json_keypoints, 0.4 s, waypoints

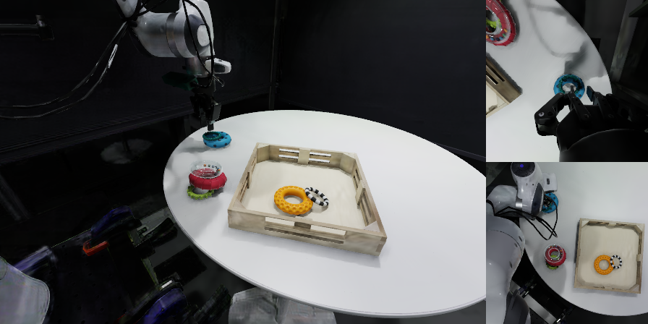R 556 297 65, 0 0 -100, -4 100 0, 36. Camera 169 -328 361, 57 64 -52, 75 -66 0
{"arm": {"points": [556.1, 297.1, 185.5, 557.4, 268.5, 65.6, 555.4, 324.9, 65.4]}}

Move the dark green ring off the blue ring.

{"arm": {"points": [558.5, 296.3, 161.9, 559.9, 267.3, 42.1, 557.8, 323.8, 41.8]}}
